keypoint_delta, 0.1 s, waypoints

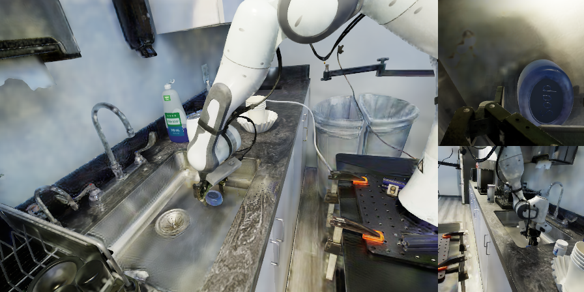R -102 566 633, 0 100 0, -73 0 -68, 87. Camera 430, -7 47 88, 99 14 0

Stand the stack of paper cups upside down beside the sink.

R501497499500500501501501501
